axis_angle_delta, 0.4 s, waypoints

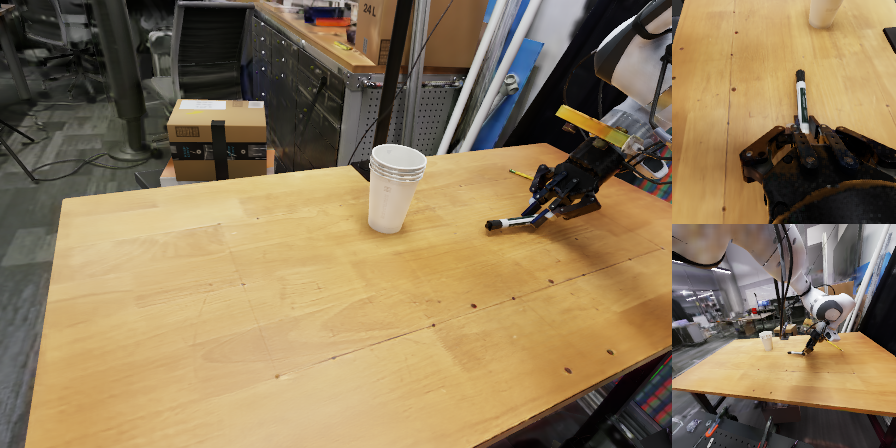R 545 -184 25, 1 60 -80, 100 -1 1, 17. Camera 99 393 383, 76 -32 -56, -32 -94 10

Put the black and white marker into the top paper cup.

position: 1.1 5.3 14.5; rotation: -0.96 -0.16 0.24 28.7; gripper: 0.0
